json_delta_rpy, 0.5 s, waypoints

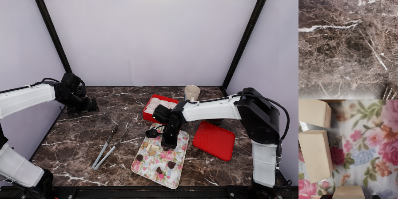R 221 -76 22, 3 13 -99, 98 -21 0, 45. L 347 322 123, 39 -19 -90, 13 -96 26, 95. Camera -171 11 658, 76 0 -65, 0 -100 0

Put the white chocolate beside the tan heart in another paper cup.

{"right": {"rotation": {"roll": 0.0, "pitch": -0.1, "yaw": 0.0}, "grip": 0.18}, "left": {"position": {"x": 0.1, "y": 0.0, "z": 0.2}}}
